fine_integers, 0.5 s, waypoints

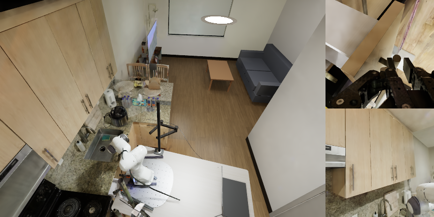R 206 -50 -68, 29 73 -62, -85 -10 -52, 20. Camera -386 570 1858, 17 -70 -69, -97 -23 0
20553,-4970,-6774,-18392,12937,2593,2005

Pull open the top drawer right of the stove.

19307,-5200,-4436,-18561,13762,3543,2914
